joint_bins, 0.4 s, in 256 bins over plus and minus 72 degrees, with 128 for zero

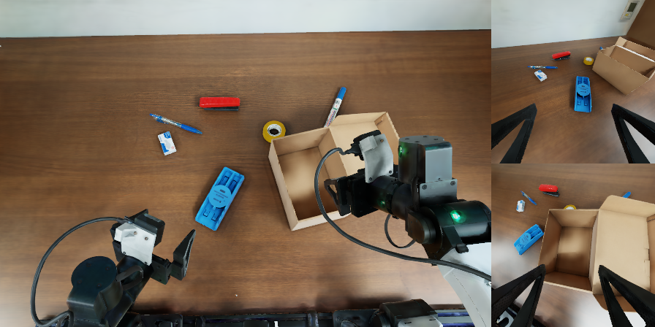R joints 5 60 43 -39 -17 -5, 267 -171 169, 50 35 -79, 34 -92 -19, 76. L joints -12 1 9 -34 14 2, 192 166 147, 80 -41 -43, -42 -91 8, 98. Camera 70 29 791, 35 -2 -94, -2 -100 1

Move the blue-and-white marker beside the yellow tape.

127 180 180 109 146 156 143 128 128 128 128 128 128 255
